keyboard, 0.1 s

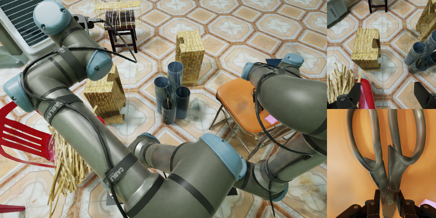R 525 826 559, -4 99 -10, 92 0 -40, 29. L -270 491 549, -5 86 51, 100 1 8, 88. Camera 1292, 0 83 55, 100 0 0

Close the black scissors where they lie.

R> r6 w1 z16
